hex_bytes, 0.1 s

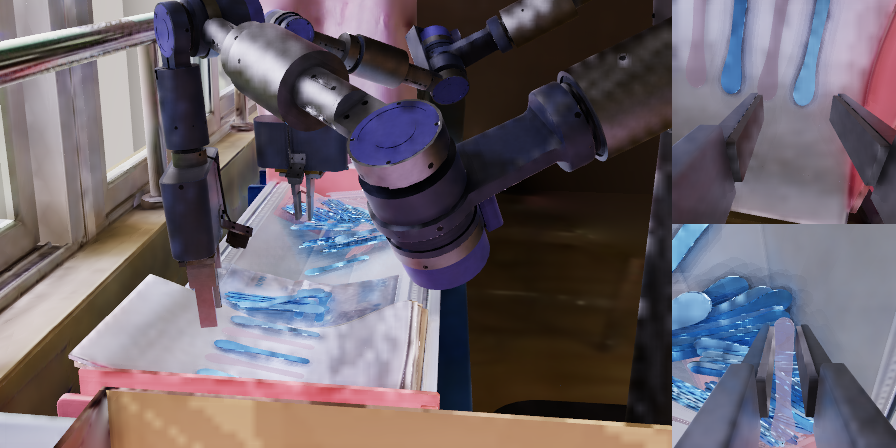R -55 435 1405, 3 100 8, -97 1 24, 13. L -142 384 875, 8 100 0, 4 0 -100, 43. Camera 471, 0 31 95, 100 0 0

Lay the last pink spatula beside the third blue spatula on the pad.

8127EE77A840801A22E898927567B08307FD673871
